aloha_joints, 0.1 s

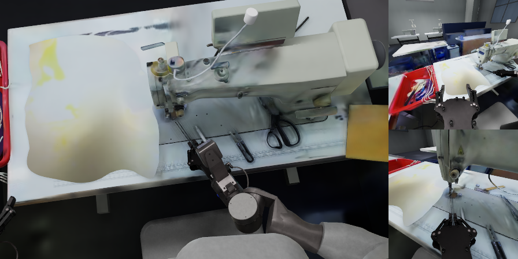R joints 2 32 -60 -115 32 20 -42, 367 4 29, 81 37 -46, 41 -91 -1, 6. L joints 50 16 -70 -123 -39 20 -66, 260 440 240, 89 -36 -27, -37 -93 -1, 70. Camera 110 39 1057, 28 -4 -96, -15 -99 0
[0.881, 0.280, -1.225, -2.146, -0.672, 0.356, -1.149, 1.00, 0.029, 0.561, -1.046, -2.013, 0.553, 0.352, -0.726, 0.08]

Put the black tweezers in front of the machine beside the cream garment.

[0.881, 0.280, -1.225, -2.146, -0.672, 0.356, -1.149, 1.00, 0.071, 0.537, -1.171, -2.019, 0.543, 0.345, -0.798, 0.00]
